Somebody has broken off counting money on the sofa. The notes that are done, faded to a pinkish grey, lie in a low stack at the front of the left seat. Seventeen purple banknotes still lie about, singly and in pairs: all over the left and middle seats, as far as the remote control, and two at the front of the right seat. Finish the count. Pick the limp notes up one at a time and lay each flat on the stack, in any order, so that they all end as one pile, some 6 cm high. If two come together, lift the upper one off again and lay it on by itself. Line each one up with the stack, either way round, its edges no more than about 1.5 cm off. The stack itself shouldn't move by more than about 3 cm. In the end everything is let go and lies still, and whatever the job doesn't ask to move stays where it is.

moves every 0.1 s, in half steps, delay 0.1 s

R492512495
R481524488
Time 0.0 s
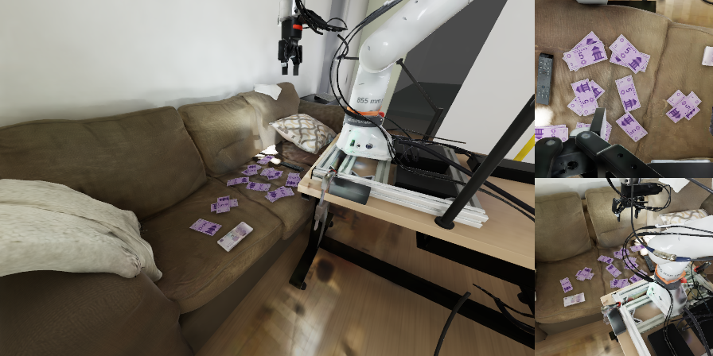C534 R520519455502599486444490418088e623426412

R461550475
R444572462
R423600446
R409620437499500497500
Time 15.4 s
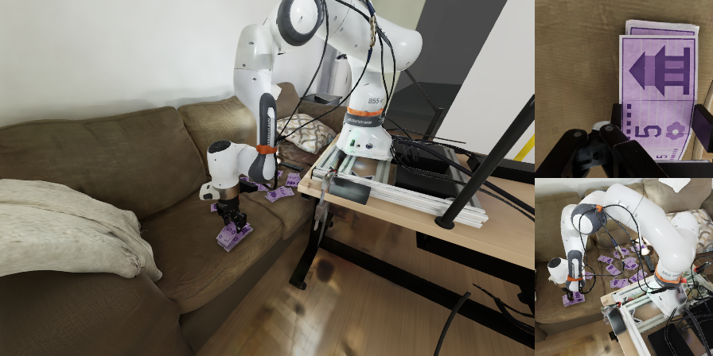C534 R464644372502600498579497438062e511485411

R499552513503510502490
R491536513503508502490
R492522509503506502490
R493508503503506502490
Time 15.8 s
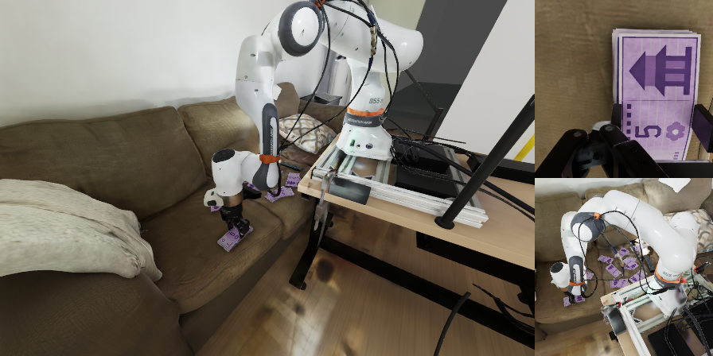C534 R465650373501600498577498436062e511489409

R494502501503504502490
R496500502
R496500502
hold
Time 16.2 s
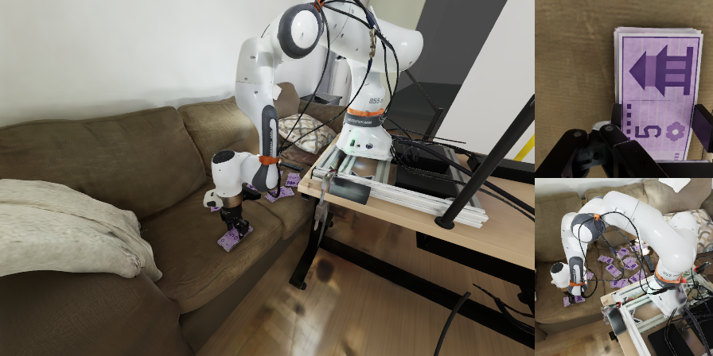C534 R464651373501600498576498436062e511490409

hold
hold
hold
hold
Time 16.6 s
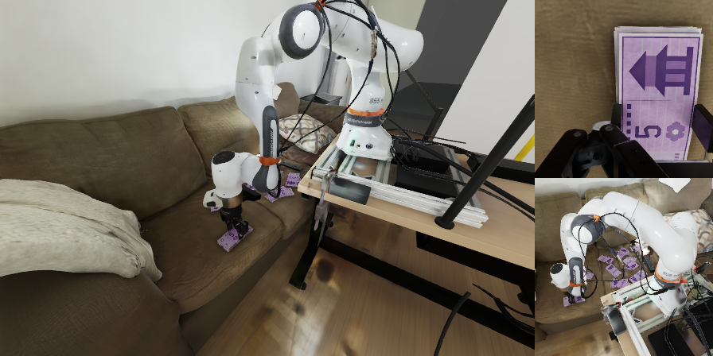C534 R464651373500600499576499435062e511490408

hold
hold
hold
hold
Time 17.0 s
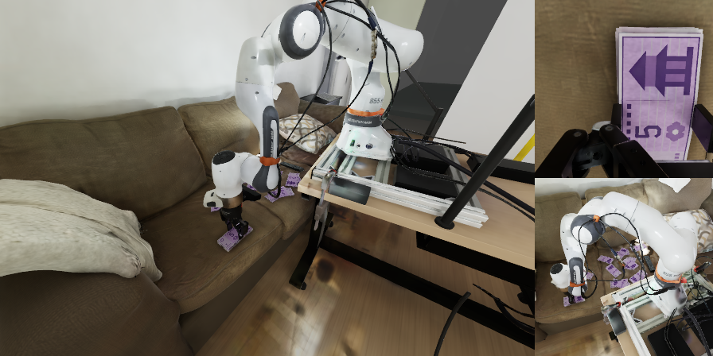C534 R464651373500600500576500435062e511490407

hold
R502498501500500500526
R502498501500502500526
R501482503500502500526
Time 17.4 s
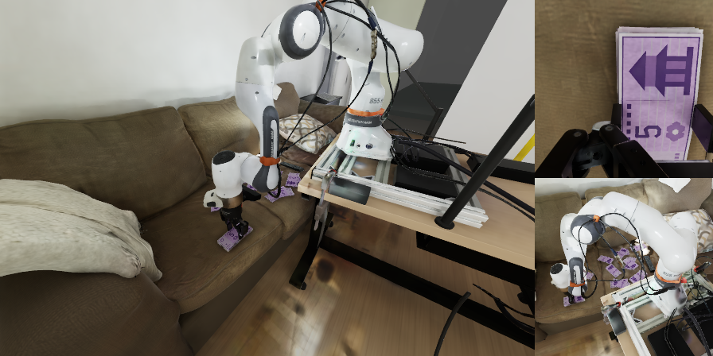C534 R464651373500600500576500435068e511490408

R500468504500500500520
R488450533499506497511
R477436561498512496500
R464442608495528492500
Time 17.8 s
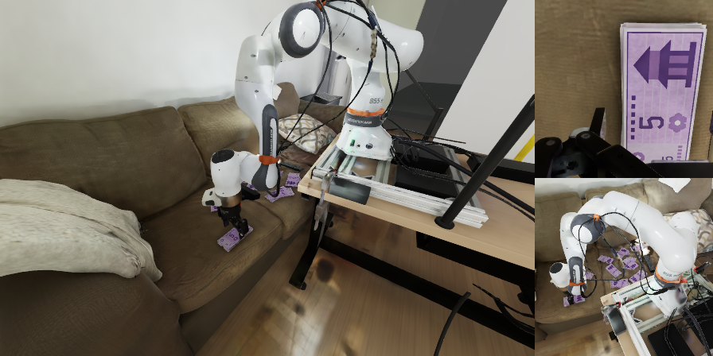C534 R461648375499600499574500433088e511488411

R458452640493540488500
R454470658490552486500
R454486661489558484500
R451498654489558484500
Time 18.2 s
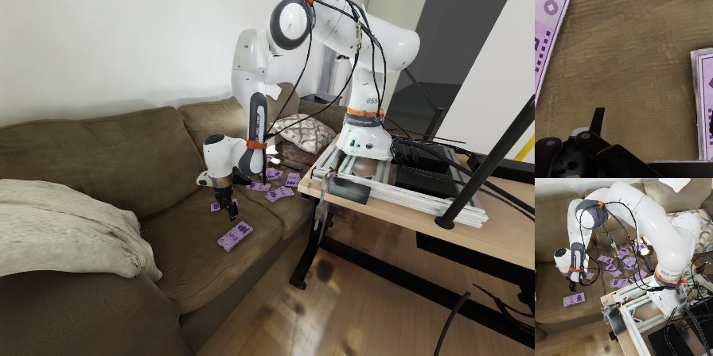C534 R452644399502600498555497417088e509485425

R446508644489556484500
R446530618489546488500
R452552597489536491500
R467574555490520494500
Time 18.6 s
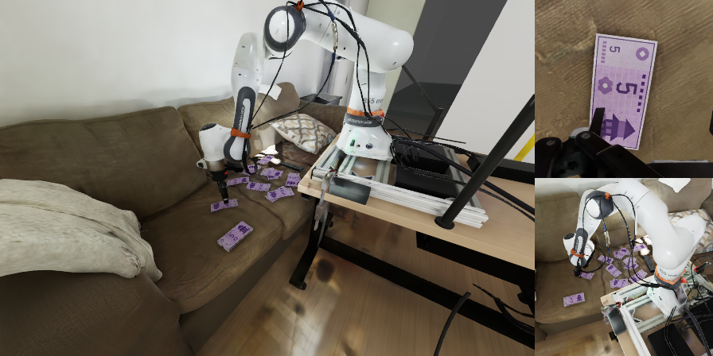C534 R444645424506600495531493405088e508489439

R480588520492510495500
R488580492490502496500
R492566479492500497500
R494540480492498497500
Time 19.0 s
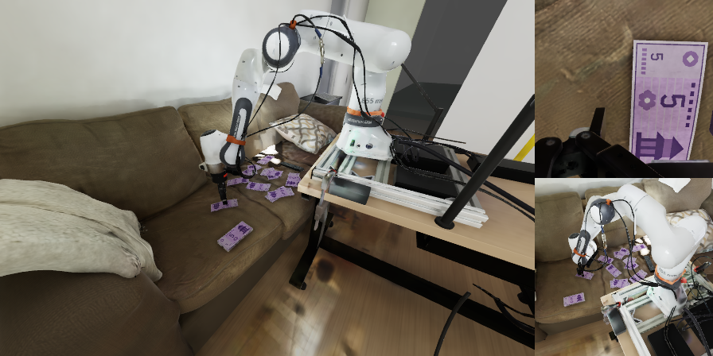C534 R443656428508599493526491404088e508499443

R493520486494498498500
R491506487
R493500488
R498498489495498497500
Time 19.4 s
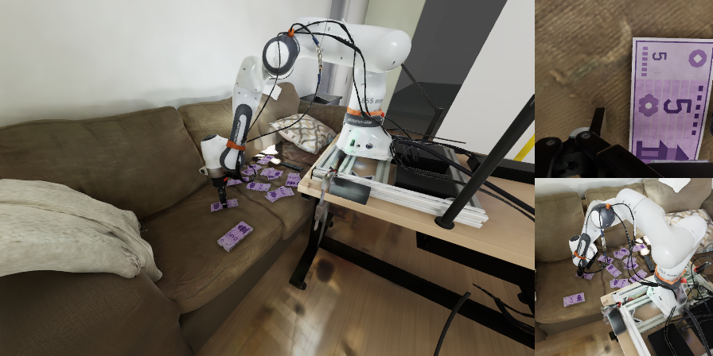C534 R442659428507599493525491404088e508503443

R500500488495498497500
R500500488
R500502493
R500502496
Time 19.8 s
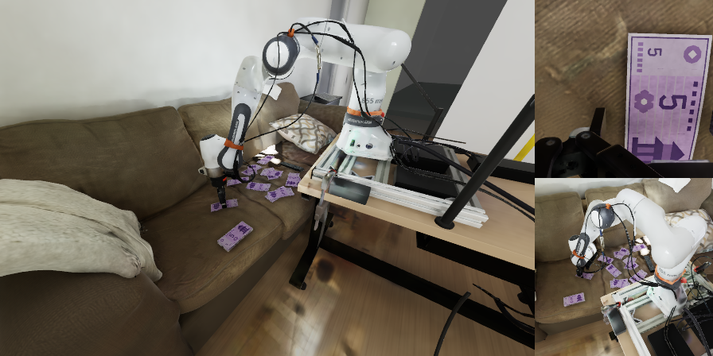C534 R441658426509599490526489404088e508503443

hold
hold
hold
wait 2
R502500501500500500483
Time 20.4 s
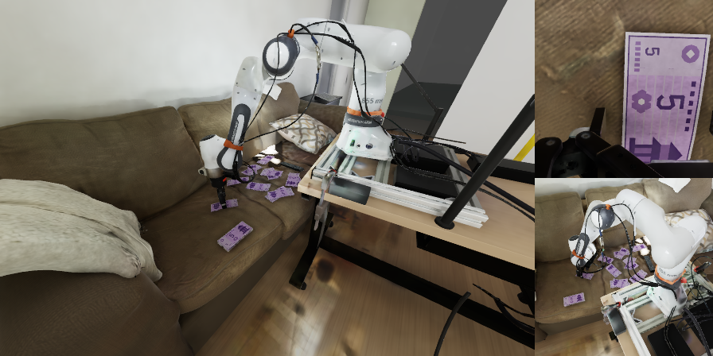C534 R442659426509599490526488404088e508504443

R502500501500500500483
R502500501500500500460
R502500501500500500460
R502500501500500500460
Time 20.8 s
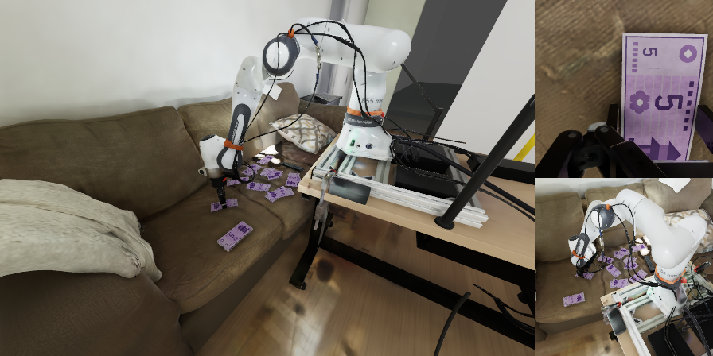C534 R441659426509599490526489404062e508504443

R504500498500500500460
R504484498500500500460
R504466498500500500460
R510430485501494503490
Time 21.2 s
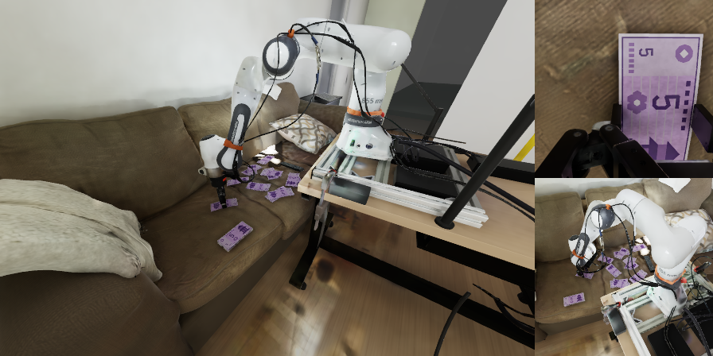C534 R441658426509599490526488404062e508502443

R516396472501490503490
R538382429503474507490
R556380394505458510490
R579404358507444512490
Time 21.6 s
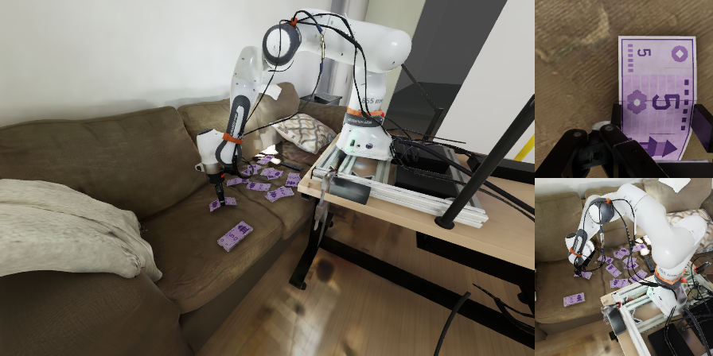C534 R442647418508599491535489407062e508493438

R592428341509436513490
R596448338510434514490
R594462346511436516490
R581484366510450514490
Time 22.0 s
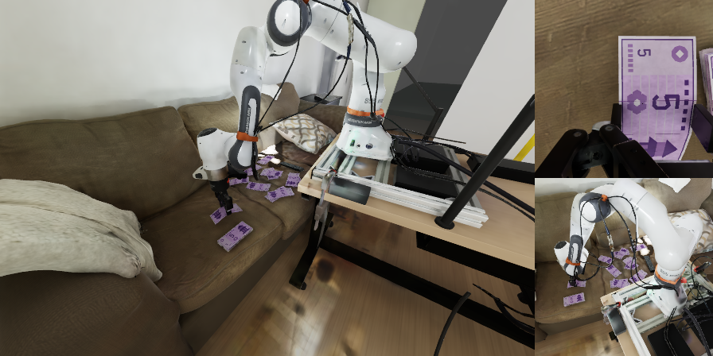C534 R454641390505600496564493424062e509483424

R569500380507464512490
R545526422504480509490
R524548456502490508490
R505554489500498507490
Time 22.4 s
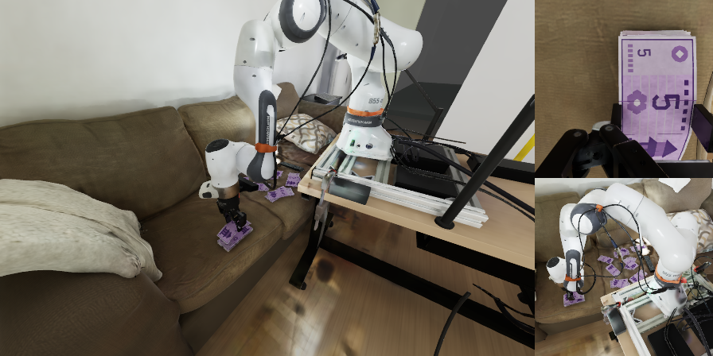C534 R465643373504600500576497435062e511483410

R491556504499502509490
R484538506497502508490
R483522501497502508490
R485508498497502508490
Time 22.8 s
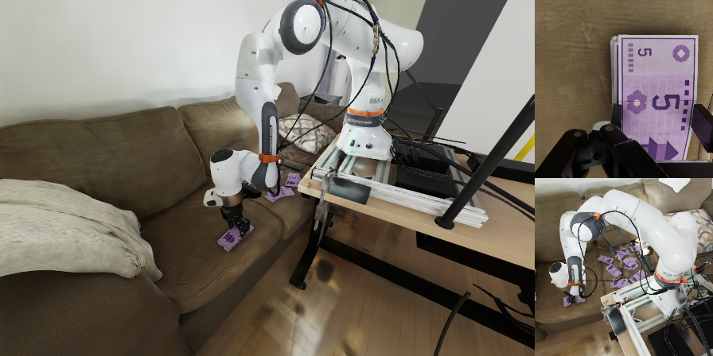C534 R466650374504600501576497435062e511488408

R486500496497502508490
R489498495497502508490
R490500496498502506490
R494500498
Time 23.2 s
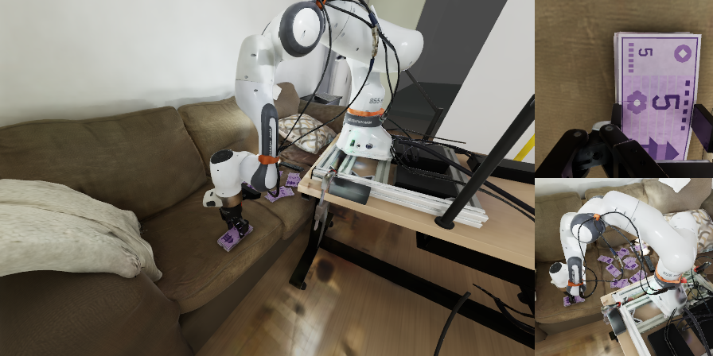C534 R464650373502600500576498435062e511489408

hold
hold
hold
hold
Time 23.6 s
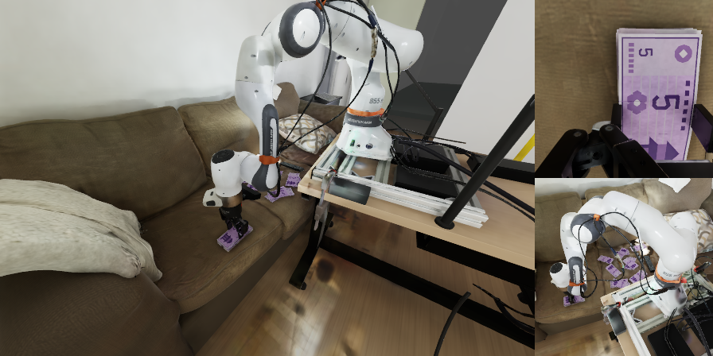C534 R464650373501600500576499434062e511489408

hold
hold
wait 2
R500500500500500500526
R500498500500500500526
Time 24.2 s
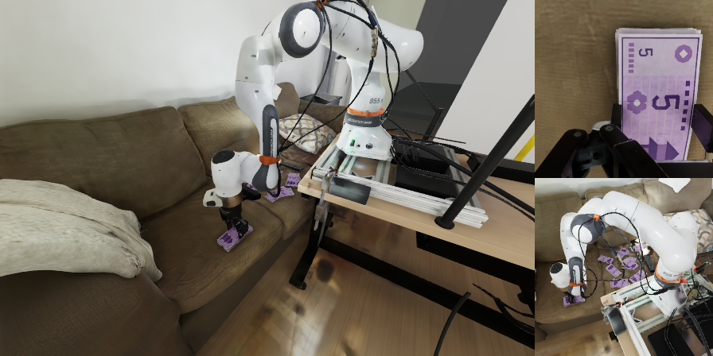C534 R464650373501600500576499434062e511489408

R502484501500500500526
R502468504500500500520
R521450527500504500511
R539434554501508498500
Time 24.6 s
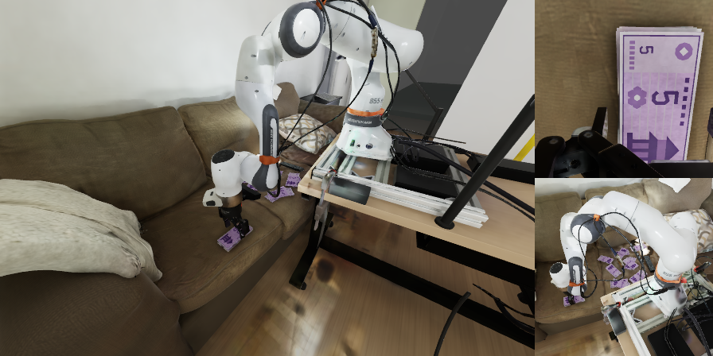C534 R463649373500600499575500434088e511487408

R571436593502518497500
R597444624502526494500
R616456645502536494500
R625468653500544493500
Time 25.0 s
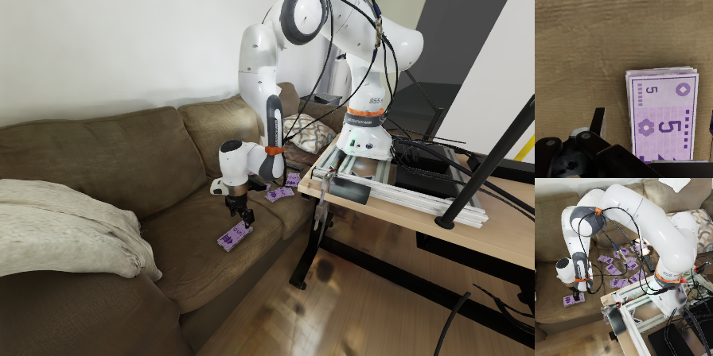C534 R472644388500600501568501427088e512480410

R629474654502548494500
R628476648502552494500
R626476645502552494500
R622478640502552494500
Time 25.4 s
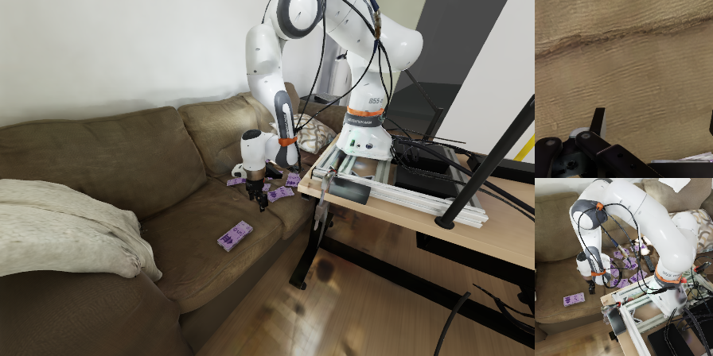C534 R489644412503600502549501413088e512476416

R620482639502548494500
R616488638502546494500
R604508623500538496500
R593528607499532497500
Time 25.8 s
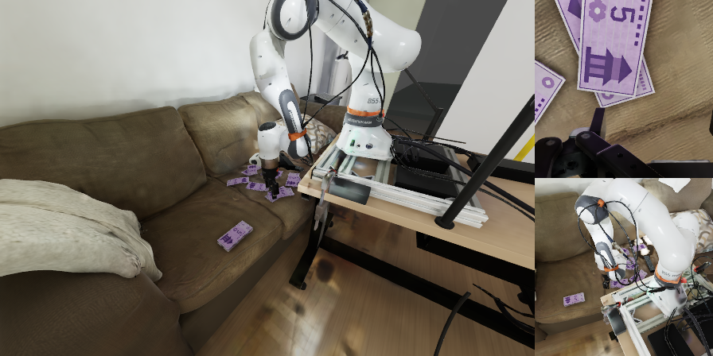C534 R505644434506600504528502404088e510477424

R569554570499520497500
R549572543498510499500
R525568516
R510560504
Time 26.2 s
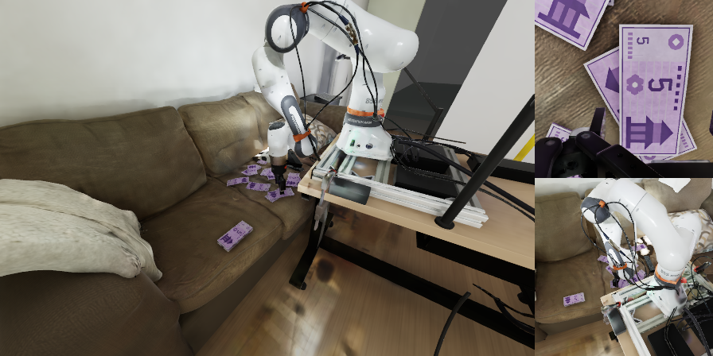C534 R514651443507600503519502402088e508484431

R503542499
R499524497
R498514496
R499506494
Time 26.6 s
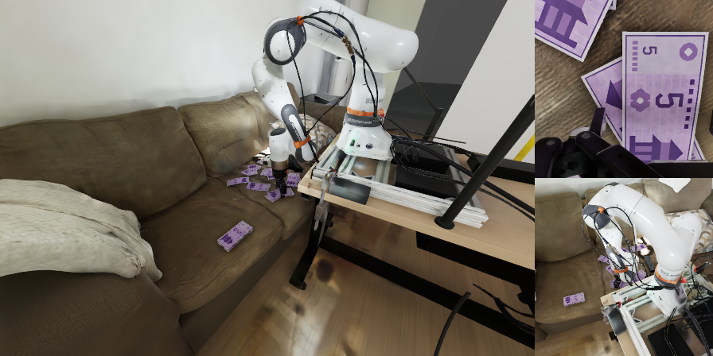C534 R514655444507600503520502402088e507490431

R500504496
R503504495
R503504495
R505504496
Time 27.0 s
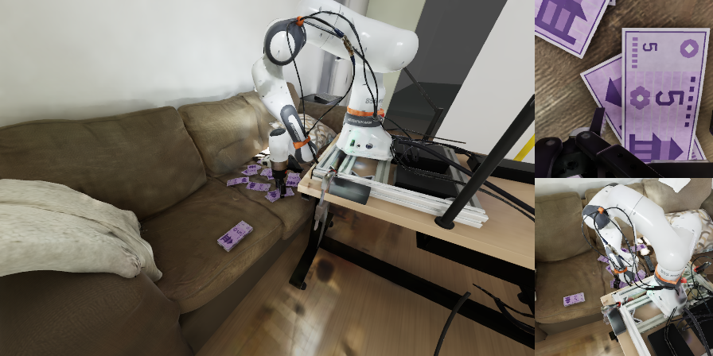C534 R514656443506600503520502402088e507490432

hold
hold
hold
hold
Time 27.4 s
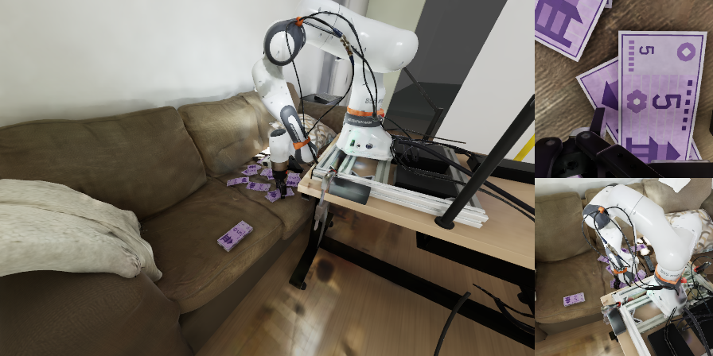C534 R514656443507600502520501402088e507490432

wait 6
R499496502
R499494502
R500494500502500501483
R500494500502500501483
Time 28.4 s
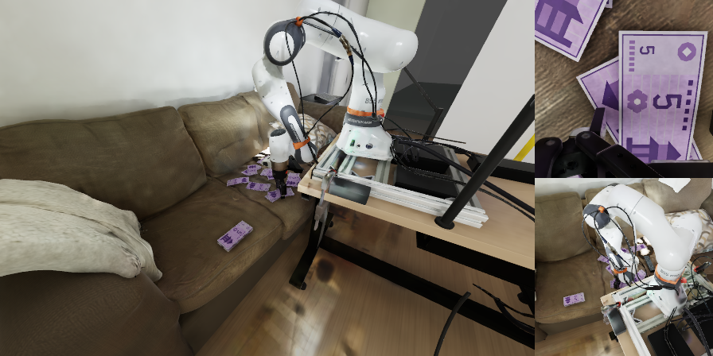C534 R514656443506600502520501402085e507490433

R500494500501500498460
R502494501501500498460
R502494501501500498460
R502494501501500498460
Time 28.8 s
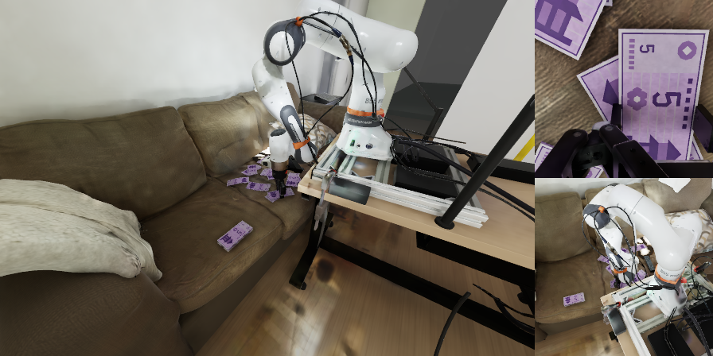C534 R514656443506600502520501402062e507490433

R502478501501500498460
R502460501501500498460
R491430485501496498490
R482404469501492498490
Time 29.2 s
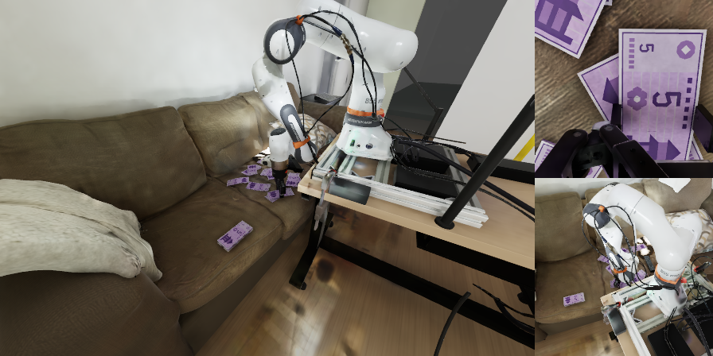C534 R513654443506600502520501402062e508487432

R454398430501482498490
R435404397499472497490
R417426366499462497490
R408446354498456499490
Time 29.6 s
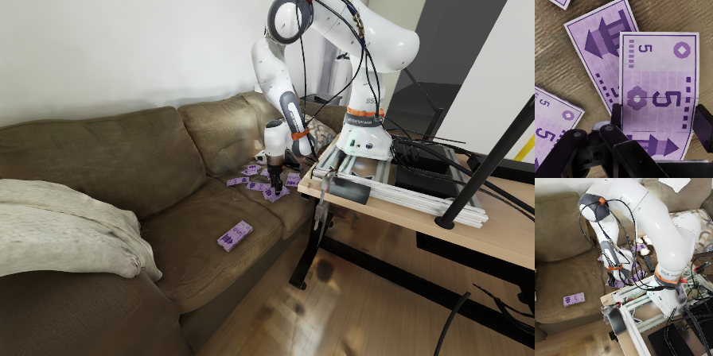C534 R503642430503600501531500405062e511475425

R402466352498452499490
R396480358498450499490
R391488362500448500490
R388492364499448502490
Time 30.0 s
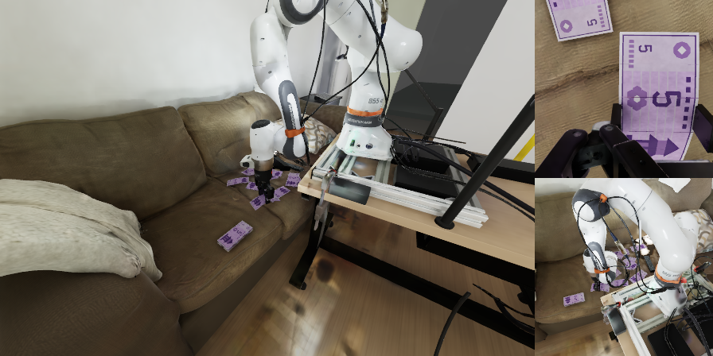C534 R489637405502600499553498415062e514469415

R385496365501450503490
R386500363501454503490
R394524376502462501490
R402548385503472499490
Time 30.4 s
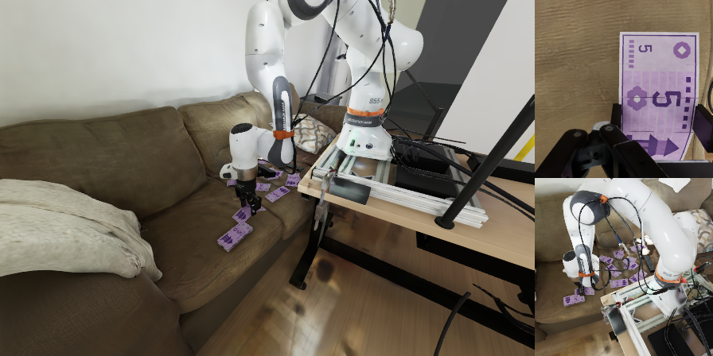C534 R473634383500600498570499429062e515471410

R428578423503482499490
R449602453503490499490
R470600483503494499490
R481588497
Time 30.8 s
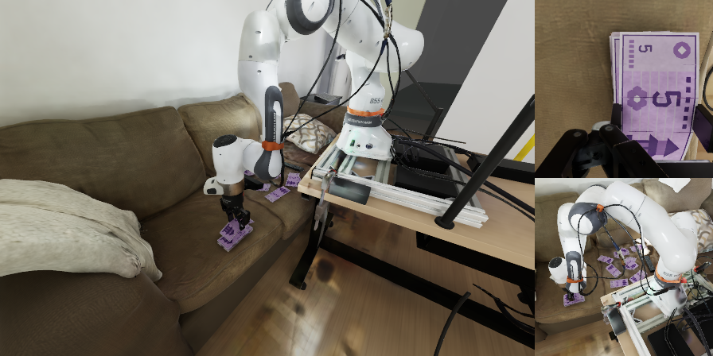C534 R466642373500600498575498434062e513479407

R485560502
R485536502
R486520503
R488512504
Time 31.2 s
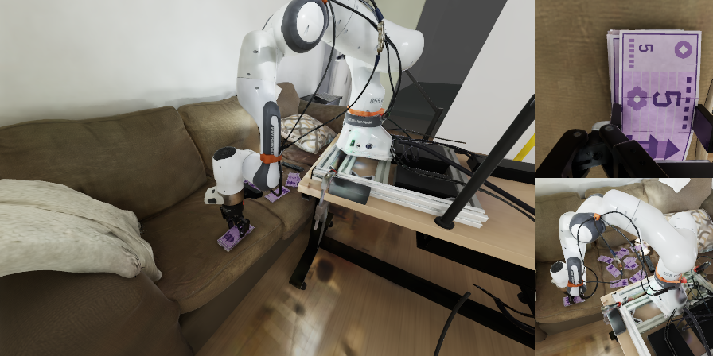C534 R465648372501600498575498434062e512486406

R490510505
R494510506
R496510507
R498508506
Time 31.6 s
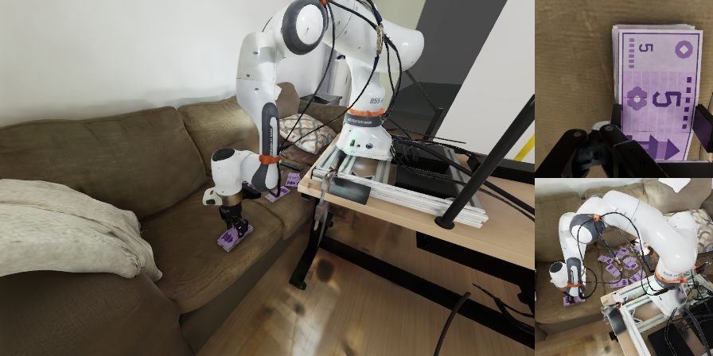C534 R464649373501600499576499435062e512487406

R500504504
hold
hold
hold
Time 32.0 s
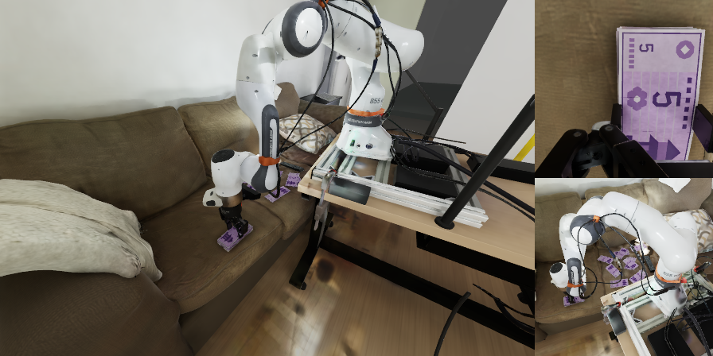C534 R464650373501600499576499435062e512488406

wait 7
R502496501500500500526
R502496501500500500526
R502480501500500500526
R503464502500500500519
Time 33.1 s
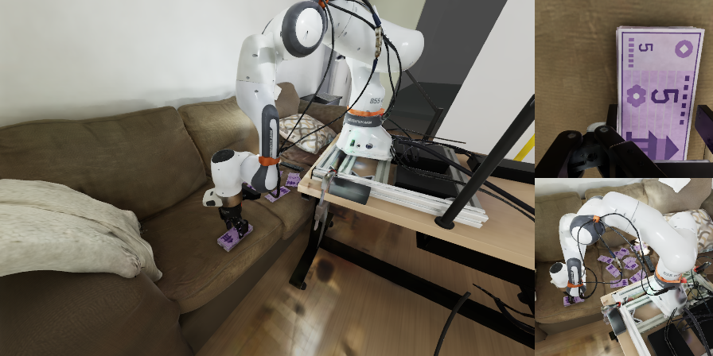C534 R463649373500600499576499435077e512487406

R521448530501502498511
R541436555
R571444597502506497500
R592454627500510496500
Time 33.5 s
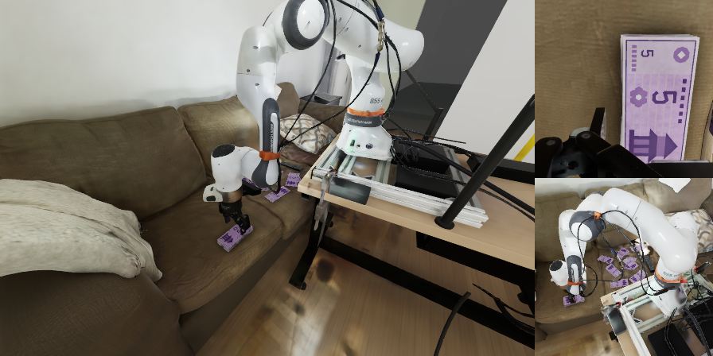C534 R466644378501600502576500435087e512482408

R606470646498514496500
R614482651496514495500
R617488651496516495500
R614488644496514495500
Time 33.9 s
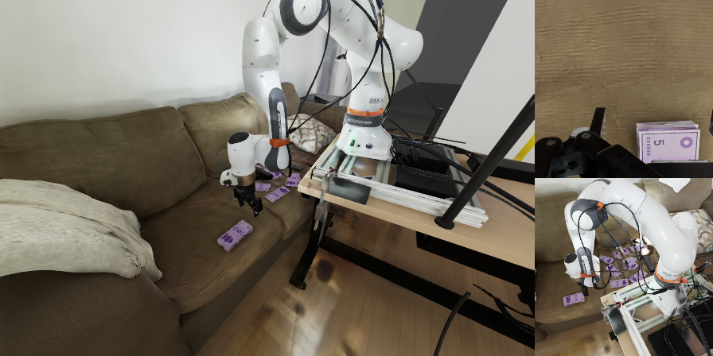C534 R481643402505600504571499430087e512475414

R612488640497514498500
R607488637497512498500
R605492636497510498500
R601498636496510500500
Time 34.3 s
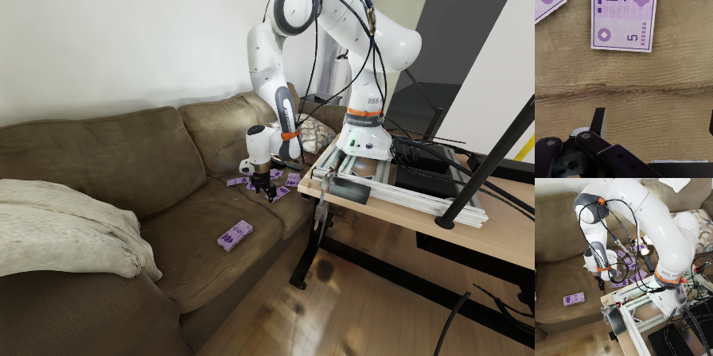C534 R497644425509599506565498424087e511474422

R590516619494506501500
R580536606494504501500
R558560568493502503500
R537578538492500505500
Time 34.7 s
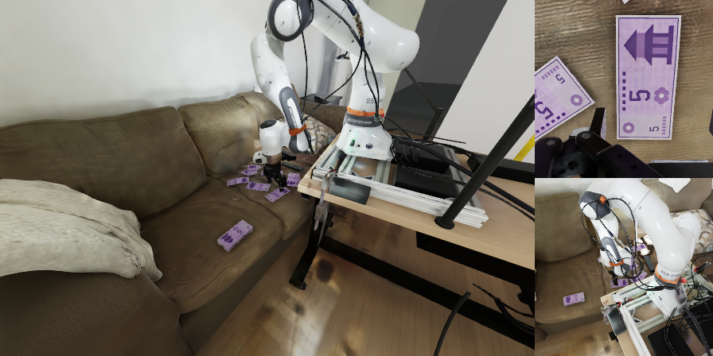C534 R510646444512599506561498421087e510478430

R517574511494498506500
R503568499494496506500
R493548496496496507500
R489532495496496507500
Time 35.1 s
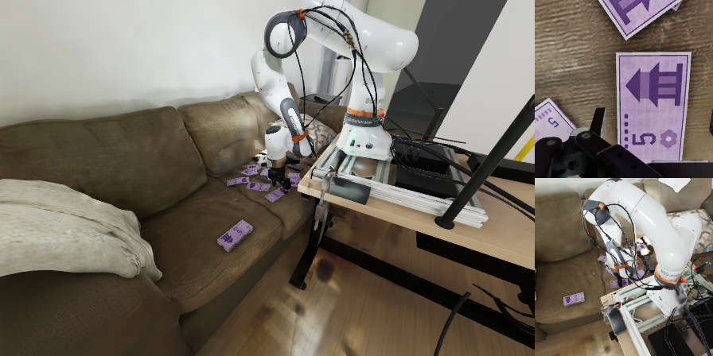C534 R514654446513599505561497421087e508486433

R488520492496498507500
R488512492496498507500
R491510492496498507500
R493510493496498507500
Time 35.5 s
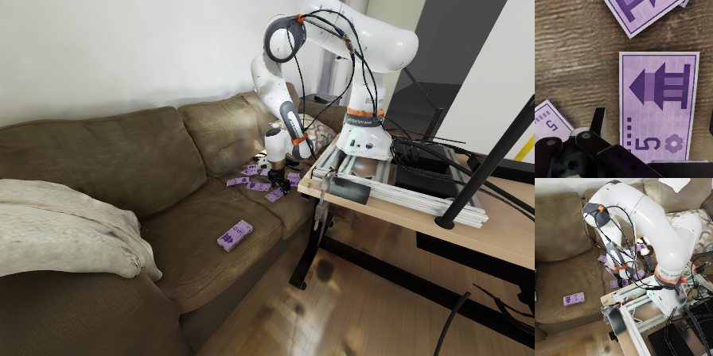C534 R513655446512599505562497421087e508488432

R495510492495498504500
R498508496
R498506496
hold
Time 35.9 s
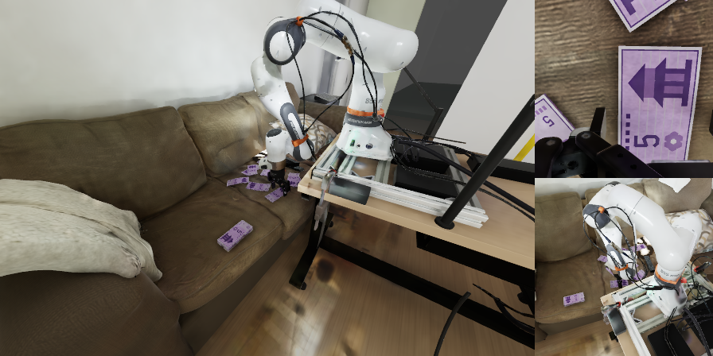C534 R513656445510599504563497422087e508489433

hold
hold
hold
hold
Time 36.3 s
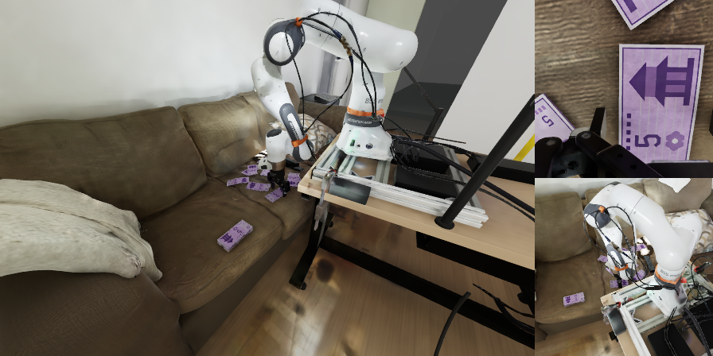C534 R513657445510599503562496422087e507490434

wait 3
R497498498
R493498496
R490498494501502498500
R488496492
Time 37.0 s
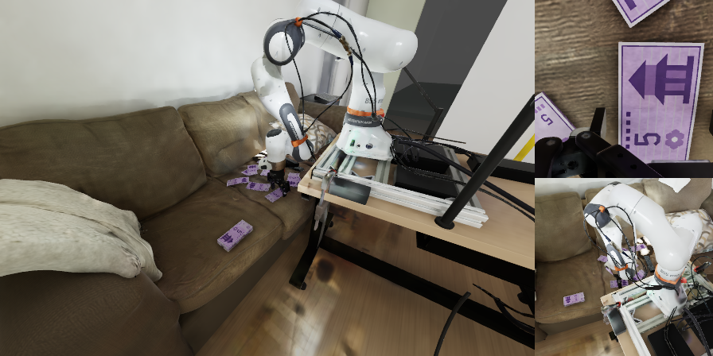C534 R512657445509600503562496422087e507490434

R493496496
R498496499
R501496503
R502496504
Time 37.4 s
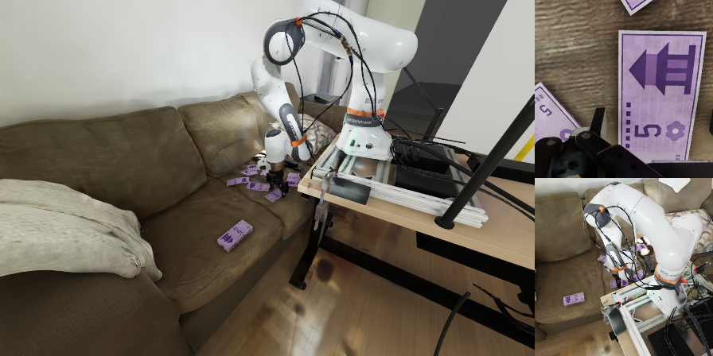C534 R511657444509600502562496422087e507490434

R502496504
R503496502
R502496501
R500496500
R500496500
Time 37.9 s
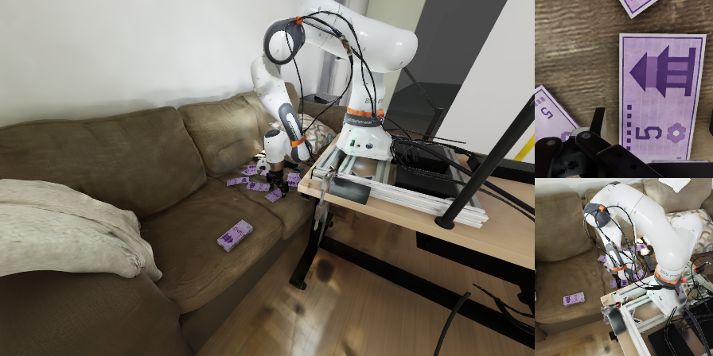C534 R511657444510599503562496422087e508489434

hold
hold
hold
hold
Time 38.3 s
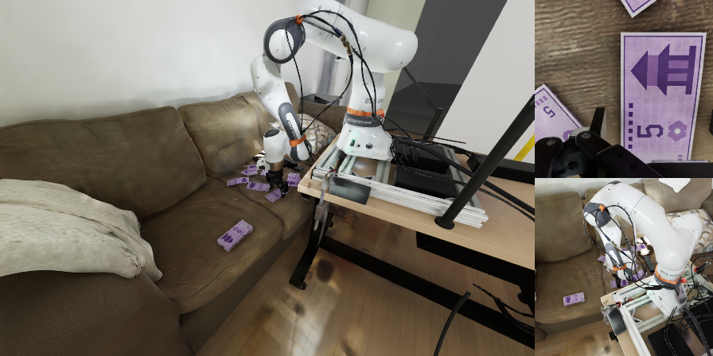C534 R511656444510599503561496421087e508489434

hold
hold
R503500499500500500483
R503500499500500500483
R501500498500500500460
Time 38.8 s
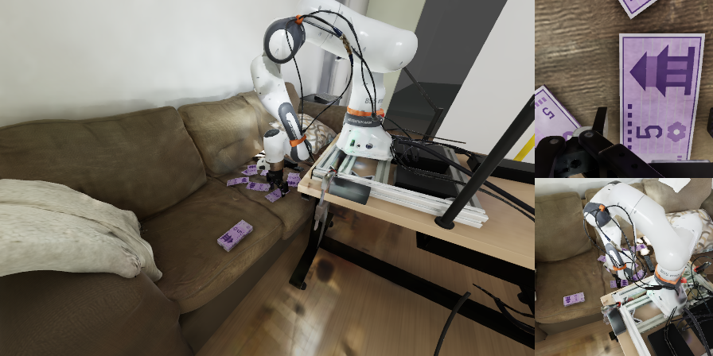C534 R511656444511599503561496421075e508489434

R498500499500500500460
R498500499500500500460
R499500502500500500460
R499482502500500500460
